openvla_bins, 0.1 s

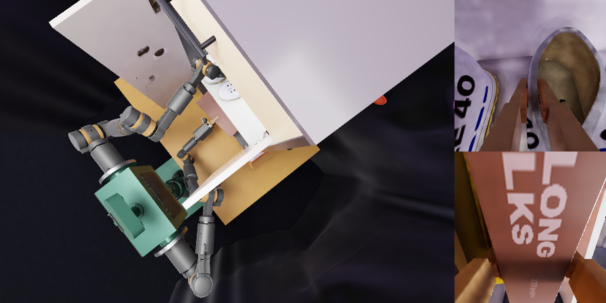R -55 -180 1119, 72 -69 -5, -5 2 -100, 39. L 111 -379 960, 58 -32 75, 51 86 -4, 9. Camera 1323, 0 -4 -100

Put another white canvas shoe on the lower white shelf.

136 127 130 124 125 135 0 127 128 128 128 128 128 0
